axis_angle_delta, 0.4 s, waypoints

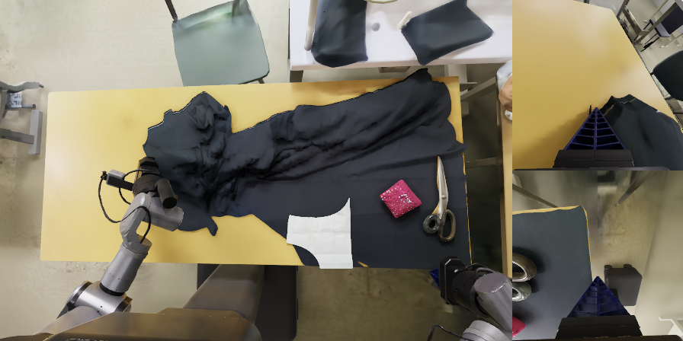R 62 -637 6, 0 0 -100, -100 0 0, 0. L 389 260 24, 52 51 -68, 85 -37 38, 0. Camera 299 -198 986, 7 9 -99, 1 -100 -9

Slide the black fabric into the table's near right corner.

right position: -3.4 0.1 3.7; rotation: -0.03 0.67 0.74 0.2
left position: 0.6 3.2 3.6; rotation: -0.75 0.66 -0.10 1.5
